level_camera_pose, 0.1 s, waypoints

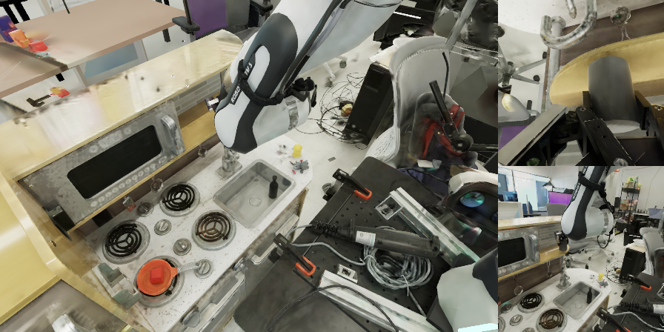R -74 454 621, -35 76 55, -85 -1 -53, 43. Camera 755, 0 75 66, 100 0 0
R482614405465576555415499447043

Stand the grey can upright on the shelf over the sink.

R479616410464576555416500445003
